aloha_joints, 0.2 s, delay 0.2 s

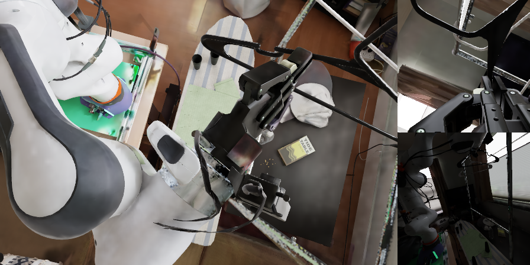R joints -36 -10 -1 -97 97 77 160, 514 -30 1108, 39 91 10, 40 -7 -91, 6. Camera 435 -202 1425, -5 15 -99, 95 30 0
[-0.621, -0.173, -0.022, -1.694, 1.694, 1.341, 2.791, 0.07]

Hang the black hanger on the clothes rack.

[-0.609, -0.128, -0.010, -1.626, 1.703, 1.367, 2.829, 0.00]
